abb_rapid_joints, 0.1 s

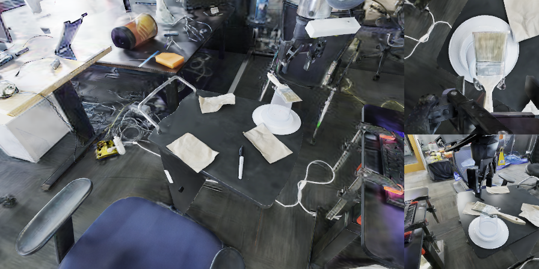R joints -21 6 1 -141 0 148 31, 455 -157 224, 0 0 -100, 78 63 0, 75. Camera 428 591 586, 32 -64 -69, -90 -44 -1
MoveAbsJ [-20.5,5.5,1.5,-141.4,-0.3,147.8,31.0], vmax, fine, tool0;
g_MoveTo 75.2;

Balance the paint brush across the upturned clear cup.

MoveAbsJ [-20.5,5.8,1.5,-140.7,-0.3,147.4,31.0], vmax, fine, tool0;
g_MoveTo 74.6;
